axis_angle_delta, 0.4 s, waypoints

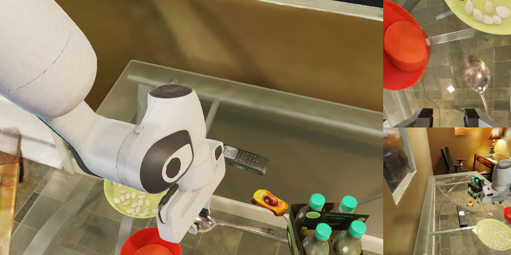R 515 -8 89, 11 -29 -95, 63 76 -16, 30. Camera 423 -406 801, 13 66 -74, 98 -19 0

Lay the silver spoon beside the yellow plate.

position: 5.1 1.0 0.4; rotation: 0.62 0.32 0.72 19.8; gripper: 3.6
